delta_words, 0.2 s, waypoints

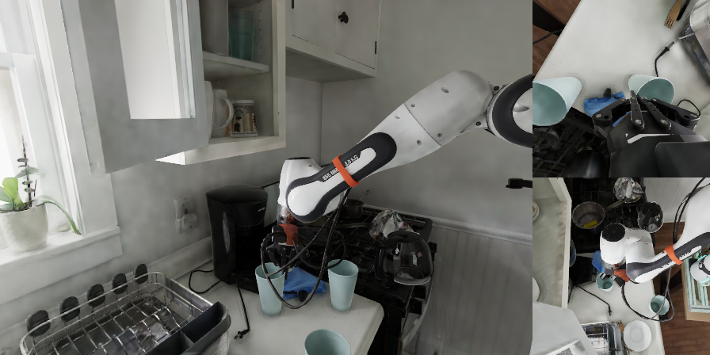R 45 448 678, -12 99 -1, -99 -12 -5, 3. Camera 566, 0 22 97, 100 2 0

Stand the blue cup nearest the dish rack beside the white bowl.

R right 2 up 1 near 3 tipaway 0 close 3
